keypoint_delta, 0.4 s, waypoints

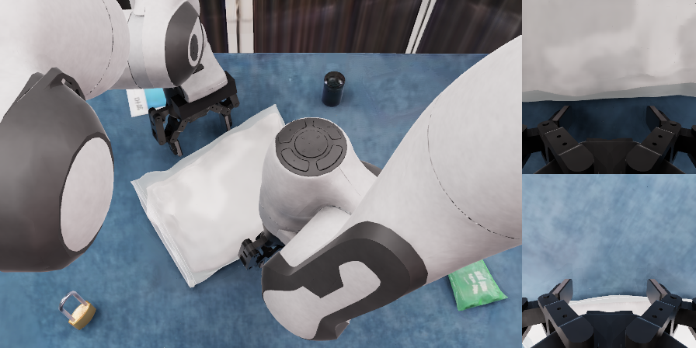R 34 790 315, -4 100 8, -84 1 -54, 85. L -99 800 509, 11 98 -19, -84 -1 -54, 85. Camera 817, 0 88 48, 100 0 0

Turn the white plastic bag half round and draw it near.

R486512519497502495497498496 L509502484505501506496499502
